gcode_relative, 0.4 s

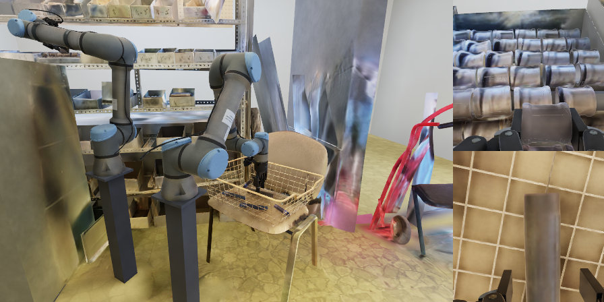R 480 -393 44, 0 -1 -100, 100 0 0, 57. L 178 809 806, 74 54 -39, 59 -81 0, 39. Camera -669 -865 647, 82 49 -29, 52 -86 0

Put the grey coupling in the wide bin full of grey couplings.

T1 G91 G1 X-0.3 Y-0.3 Z-14.9 A0.0 B0.0 C0.0 S17.5
T2 G91 G1 X5.7 Y4.0 Z-12.3 A-2.0 B2.4 C-0.2 S49.6
